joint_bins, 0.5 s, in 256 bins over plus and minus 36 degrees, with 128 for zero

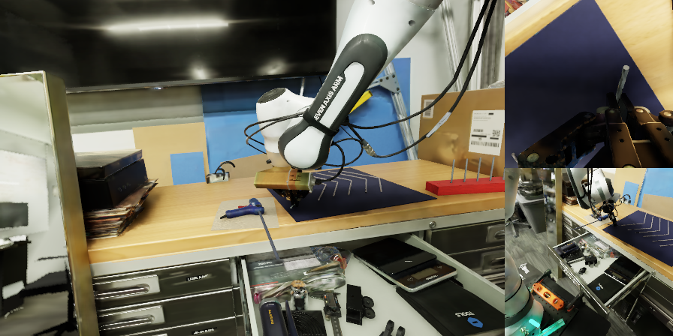R joints -5 29 11 -107 -48 145 85, 693 23 20, 30 -31 -90, 68 73 -2, 4. Camera 73 357 298, 92 -31 -23, -33 -94 -7

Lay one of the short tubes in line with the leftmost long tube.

127 128 130 128 127 126 128 0
